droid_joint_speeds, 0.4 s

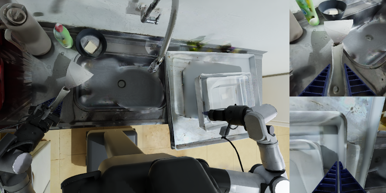R joints 58 -98 -71 -117 65 -87 -77, 232 -392 148, -10 15 -98, -8 99 15, 6. L joints 29 33 40 -132 88 65 133, 297 331 71, 72 -43 -54, -51 -86 -1, 34. Camera 304 191 897, 2 -31 -95, 0 -95 31

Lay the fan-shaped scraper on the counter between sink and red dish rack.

[0.00, 0.00, 0.00, 0.00, 0.00, 0.00, 0.00, 1.00, 0.17, -0.34, 0.15, 0.26, -0.18, -0.34, 0.01, 1.00]
